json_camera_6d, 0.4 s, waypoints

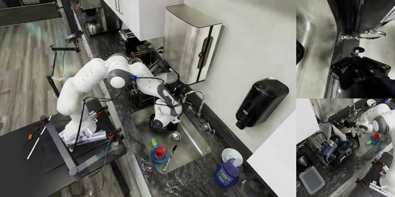R 273 22 1320, 60 -40 69, 8 -83 -56, 1. Camera 1172, 0 -70 -71
{"arm": {"position": [0.273, 0.022, 1.320], "rotation": [-0.794, -0.392, 0.464, 0.083, -0.826, -0.557], "gripper": 0.001}}

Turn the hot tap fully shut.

{"arm": {"position": [0.277, 0.012, 1.327], "rotation": [-0.758, -0.430, 0.491, 0.116, -0.829, -0.547], "gripper": 0.000}}
